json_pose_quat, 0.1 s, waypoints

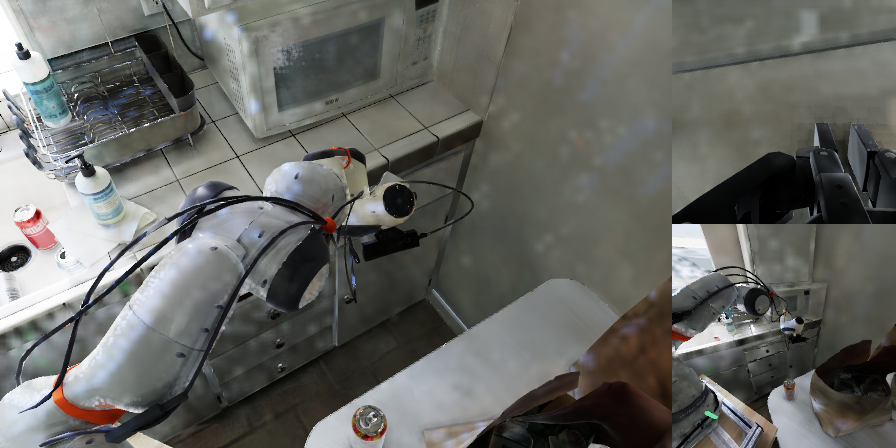R 779 -68 -145, 44 36 -82, -64 77 -1, 16. Camera -29 -332 880, 58 24 -78, 39 -92 0
{"arm": {"position": [0.779, -0.068, -0.145], "rotation": [0.280, -0.328, 0.897, 0.098], "gripper": 0.016}}

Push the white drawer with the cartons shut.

{"arm": {"position": [0.789, -0.059, -0.163], "rotation": [0.270, -0.324, 0.901, 0.097], "gripper": 0.015}}
